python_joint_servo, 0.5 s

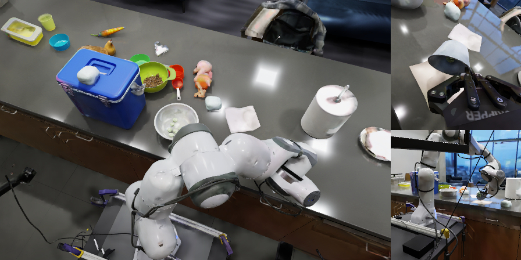R joints -44 18 -12 -125 71 116 19, 453 -335 75, 67 45 -59, 70 -64 31, 5. Camera -138 -203 1141, 49 16 -86, 32 -95 0
arm.servo_j([-0.765, 0.307, -0.203, -2.185, 1.234, 2.023, 0.325])
arm.gripper.move(0.005)

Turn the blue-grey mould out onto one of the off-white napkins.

arm.servo_j([-0.877, 0.454, -0.179, -2.081, 1.362, 1.763, 0.183])
arm.gripper.move(0.000)
